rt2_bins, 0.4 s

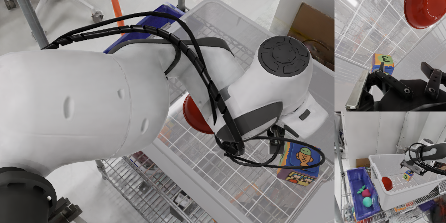R 808 -77 146, 30 -3 -95, 70 68 20, 88. Camera 381 -173 829, 35 37 -86, 73 -69 0

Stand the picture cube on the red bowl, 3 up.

0 136 107 137 92 127 88 0
